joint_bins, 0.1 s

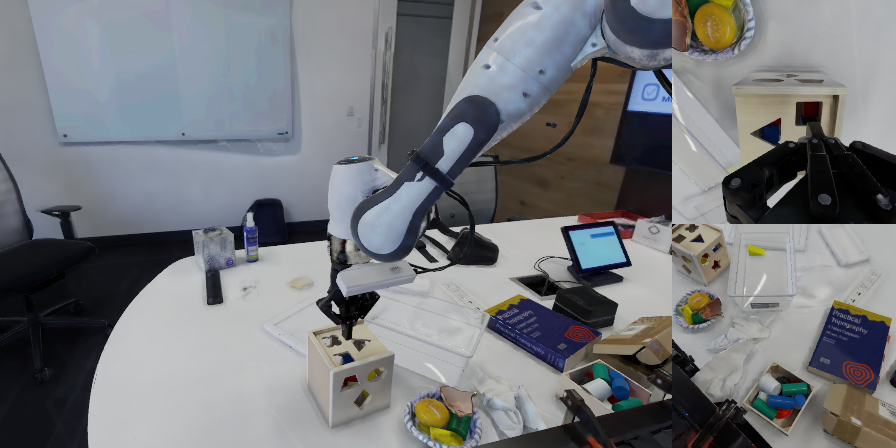R joints 29 35 11 -114 -12 148 39, 459 393 193, 0 0 -100, -13 99 0, 0. Camera -147 609 661, 90 -28 -35, -29 -96 3

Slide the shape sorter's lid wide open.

129 133 127 130 127 131 129 0
